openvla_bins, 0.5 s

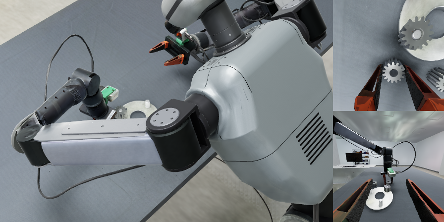R -19 -168 1556, -74 34 -58, -65 -58 49, 63. L -202 40 1552, 10 51 86, 86 39 -32, 42. Camera 1218, 0 -65 -76

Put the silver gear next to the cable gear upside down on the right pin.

128 128 128 128 128 128 174 132 103 100 138 153 94 0
